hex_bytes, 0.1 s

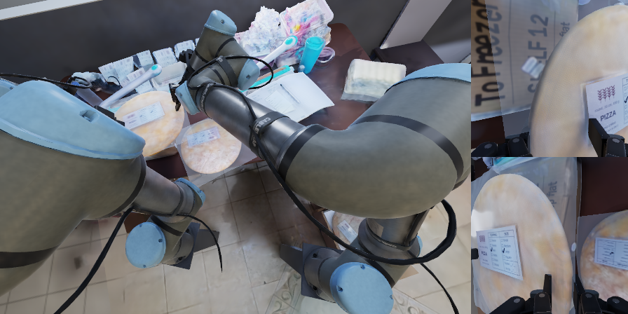R -243 516 427, -61 77 -20, 74 64 23, 24. L -477 524 350, 48 87 16, 83 -50 26, 62. Camera 749, -7 92 39, 100 8 0

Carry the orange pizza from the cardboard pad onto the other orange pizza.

7E2845822800800800FF77E37F984B80080080072D
